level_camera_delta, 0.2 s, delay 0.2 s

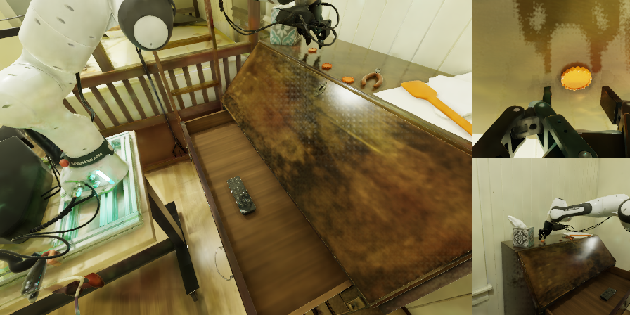R 285 256 841, 37 89 27, -59 0 81, 55. Camera 536, -7 72 69, 100 9 0

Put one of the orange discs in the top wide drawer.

R497511498500500500501
